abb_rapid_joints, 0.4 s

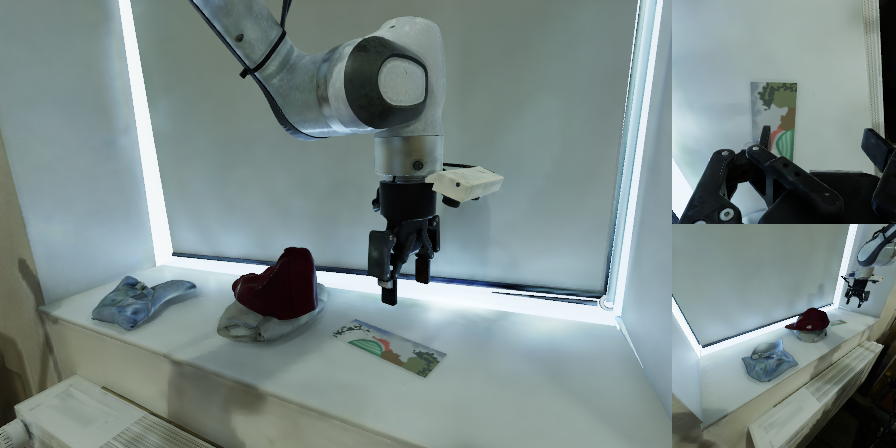R joints -54 29 17 -103 -8 130 -98, 511 -405 136, 0 1 -100, -89 45 0, 87. Camera 57 -441 339, 94 28 -21, 28 -96 -5
MoveAbsJ [-53.9,28.6,16.9,-102.7,-8.3,130.2,-98.2], vmax, fine, tool0;
g_MoveTo 87.2;

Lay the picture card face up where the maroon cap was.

Stop;
